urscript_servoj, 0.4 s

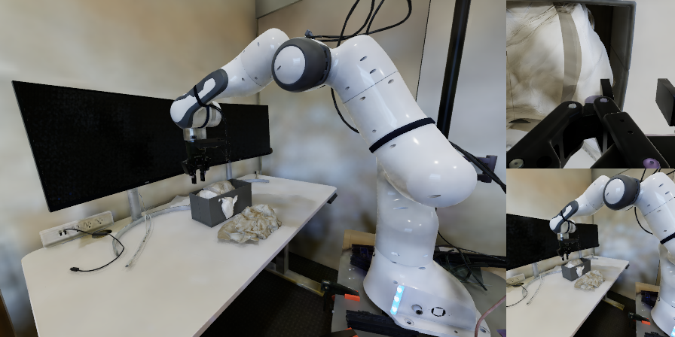R joints 7 30 -18 -86 11 116 -3, 696 -85 204, 1 1 -100, 17 99 1, 40. Camera 121 523 430, 44 -87 -22, -89 -45 -3
servoj([0.1276, 0.5258, -0.3212, -1.4971, 0.1964, 2.0169, -0.0474])
rq_move(140)

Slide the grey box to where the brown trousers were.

servoj([0.1206, 0.5798, -0.3211, -1.4106, 0.1953, 1.9662, -0.0452])
rq_move(139)
